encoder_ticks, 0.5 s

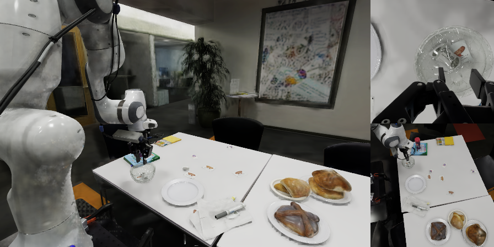R joints 13 15 9 -144 -4 159 17, 433 181 102, 0 0 -100, -13 99 0, 40. Camera -99 -463 534, 78 55 -29, 57 -82 -3
2195,2215,2148,414,1998,3856,2237,40

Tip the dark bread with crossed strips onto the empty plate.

2143,2107,2149,342,2093,3853,2178,16
